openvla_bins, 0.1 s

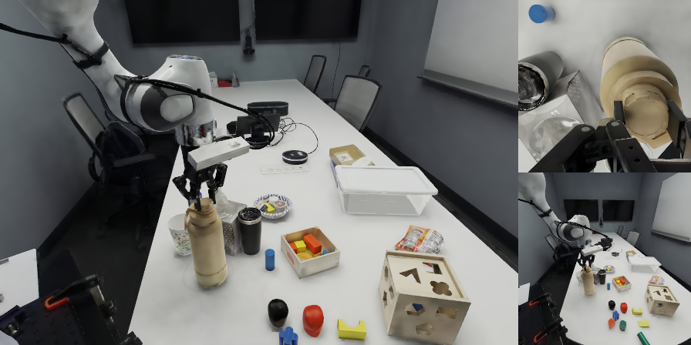R -136 76 743, 3 89 46, -76 32 -56, 38. Camera 664, -3 -89 -46

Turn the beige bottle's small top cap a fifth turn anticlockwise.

128 129 128 129 127 127 0
